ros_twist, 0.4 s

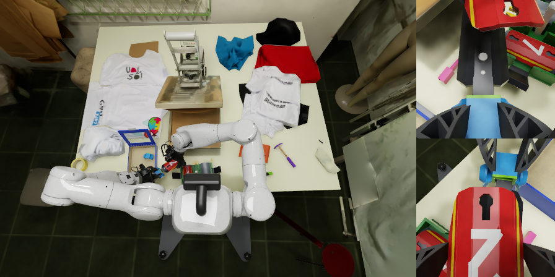R 231 186 168, -31 33 -89, 72 69 1, 64. L 175 280 133, 35 -45 -82, -79 -61 0, 30. Camera -15 -31 1343, 32 2 -95, 2 -100 -1

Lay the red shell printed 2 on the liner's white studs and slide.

right_twist: {linear: {x: 0.015, y: 0.023, z: -0.008}, angular: {x: -0.05, y: -0.03, z: -0.19}}
right_gripper: {position: 0.062}
left_twist: {linear: {x: 0.000, y: 0.000, z: 0.000}, angular: {x: 0.00, y: 0.00, z: 0.00}}
left_gripper: {position: 0.000}
